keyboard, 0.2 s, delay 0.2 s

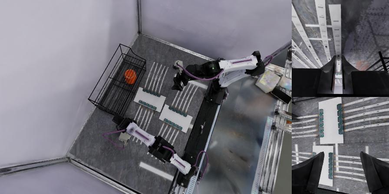R 192 935 397, -73 67 14, 40 25 88, 78. L -84 1125 172, 6 99 9, -93 2 36, 8. Camera 1142, 1 95 31, 100 -1 0

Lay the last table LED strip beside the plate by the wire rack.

L> a1 r2 w3 j1 x8
